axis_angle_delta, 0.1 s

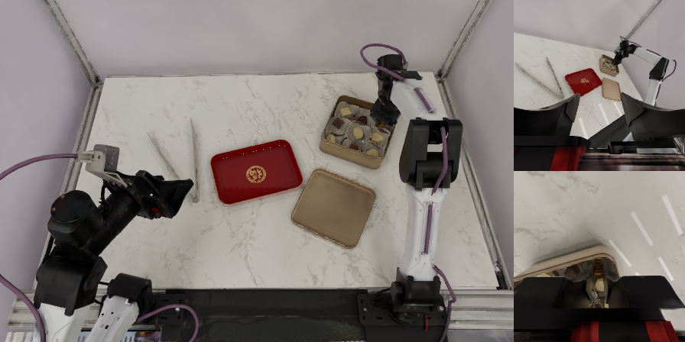R 529 -343 32, 35 -31 -88, -63 -77 2, 18. L 183 194 312, 85 -51 -13, -38 -78 50, 87. Camera -169 7 955, 50 3 -86, 0 -100 -3

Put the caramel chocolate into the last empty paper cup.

right position: -0.1 -0.1 -0.5; rotation: -0.30 0.95 -0.07 0.7; gripper: 0.4
left position: 0.0 0.0 0.0
